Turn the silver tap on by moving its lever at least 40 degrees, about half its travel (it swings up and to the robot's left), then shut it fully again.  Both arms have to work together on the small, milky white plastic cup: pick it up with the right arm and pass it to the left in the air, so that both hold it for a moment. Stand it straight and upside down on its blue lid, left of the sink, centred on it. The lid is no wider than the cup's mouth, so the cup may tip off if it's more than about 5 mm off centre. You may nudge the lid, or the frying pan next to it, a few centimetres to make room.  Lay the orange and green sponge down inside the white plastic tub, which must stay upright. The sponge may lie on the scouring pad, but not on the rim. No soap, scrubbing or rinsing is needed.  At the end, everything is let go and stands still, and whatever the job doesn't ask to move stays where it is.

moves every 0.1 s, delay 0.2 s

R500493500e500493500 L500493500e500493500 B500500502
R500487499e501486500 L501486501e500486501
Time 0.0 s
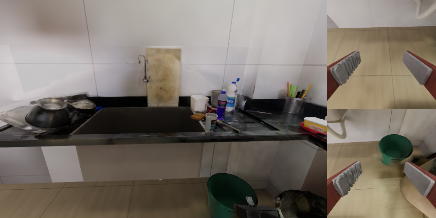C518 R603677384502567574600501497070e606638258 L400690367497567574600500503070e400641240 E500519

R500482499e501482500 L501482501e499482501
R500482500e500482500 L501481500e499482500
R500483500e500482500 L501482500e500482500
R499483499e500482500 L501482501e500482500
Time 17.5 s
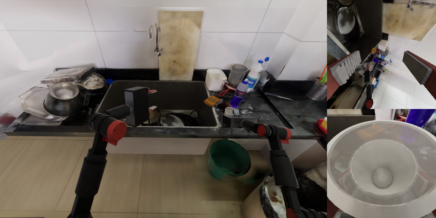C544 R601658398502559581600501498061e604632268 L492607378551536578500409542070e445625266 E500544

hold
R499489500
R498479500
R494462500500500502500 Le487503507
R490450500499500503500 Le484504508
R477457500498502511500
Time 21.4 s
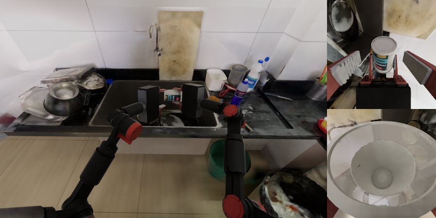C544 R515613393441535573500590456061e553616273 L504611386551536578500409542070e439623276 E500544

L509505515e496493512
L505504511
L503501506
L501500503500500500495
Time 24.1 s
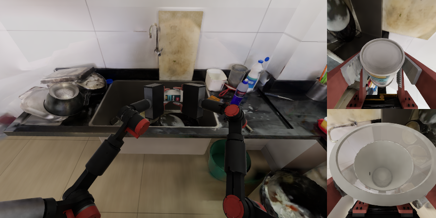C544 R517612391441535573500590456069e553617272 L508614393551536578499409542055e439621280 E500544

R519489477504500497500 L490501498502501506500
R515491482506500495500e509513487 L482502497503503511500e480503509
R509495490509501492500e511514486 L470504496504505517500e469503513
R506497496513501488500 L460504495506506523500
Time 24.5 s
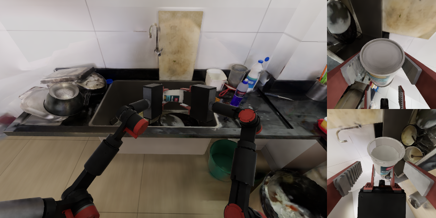C544 R525607382442534574503592461069e554621267 L504614392550538578507409540055e434621282 E500544

R503499499515500487500 L454505493507506526500
R502499501516500487500 L452506493507507528500
R502500501515501487500 L451506493507507528500
R502499501515501486500 L451505493508507527500
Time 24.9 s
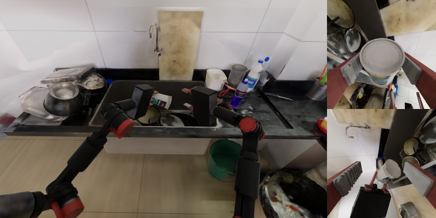C544 R526606381449527581521596481069e558626261 L486616389541547578544415528055e419622287 E500544

R502499501515500486500 L451505493507507528500
R502499501515500487500 L451505493507507528500e463496502
R502499501516501487500 L452504494508507528500e463496498
R502500501516501486500 L452506493507507528500
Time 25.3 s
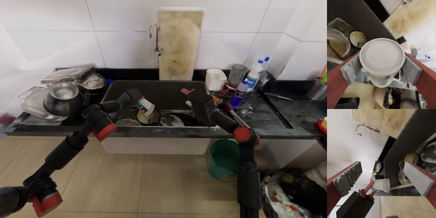C544 R527605382454517587540591503069e565631256 L466617386529553580578438512055e401620290 E500544

R502500501515500486500 L451505493507507528500
R502499502515500486500 L450505493507507527500
R502499502515501486500 L456505494506506524500e467497488
R502500501515501487500 L462504494506505522500e474500486
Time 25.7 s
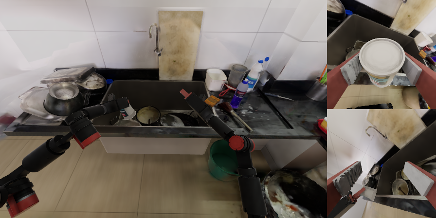C544 R527604382457505590558578523069e575635253 L446619384516553583597474497055e385617288 E500544

R502500501514500488500 L474503495504503515500
R503500501512500489500 L483502498502502509500
R502499501508500493500 L493501499501501504500
R501499501505500496500 L498500500e504506495
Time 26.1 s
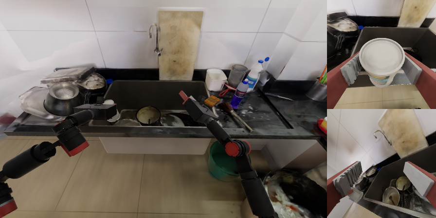C544 R528604382458494591571560537069e586637254 L434620382509551586600498491055e376616285 E500544

R501500501502500498500 L500500500e506507496
hold
hold
hold
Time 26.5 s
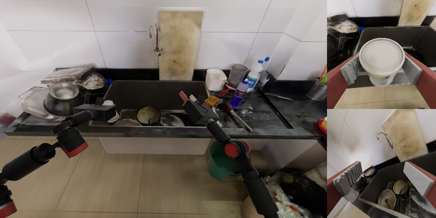C544 R528603382458492590573556539069e591638256 L434621382508551586600499491055e376617284 E500544

hold
B506501500
B510502500
B515503500
B518504500
B518504500
B519504500
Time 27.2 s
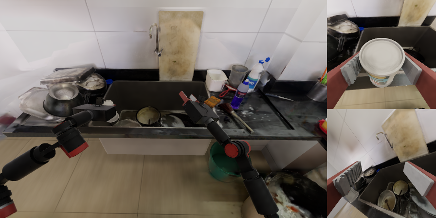C543 R527601384457492590573556540069e590635257 L433618382508551586600499491055e375615284 E500544

B518504500
B518504500
B518504500
B518504500
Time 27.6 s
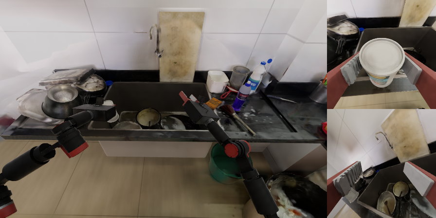C544 R528605383457492590573556540069e592639256 L434622381508551586600499491055e377618283 E500544

B519504500
B519504500
B519505500
B518505500
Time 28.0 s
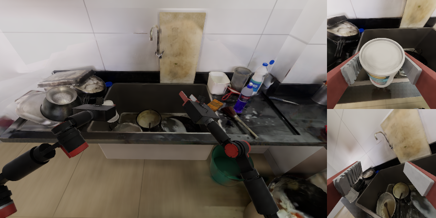C544 R525602384458492590573556539069e588636257 L431619383508551586600499491055e373616285 E500544

B518505500
B518504500
B518504500
B518504500
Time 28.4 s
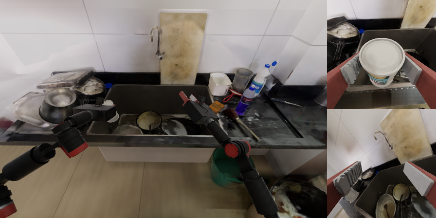C543 R524601385456492590572556540069e589635259 L430619383507551586600499492055e374615284 E500544

B518504500
B518504500
B519504500
B519504500
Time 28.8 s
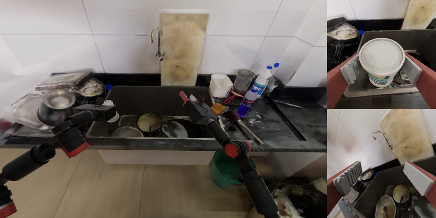C544 R525604387457492590573556540069e589638260 L431622385508551586600499491055e374618287 E500544

B519504500
B518504500
B518504500
B518504500
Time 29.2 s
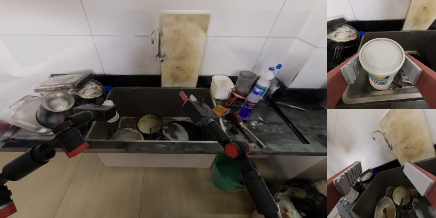C544 R525602382459492591574556538069e586636254 L430619383510551586599499489055e371616286 E500544

B518504500
B519504500
B518505500
B518505500
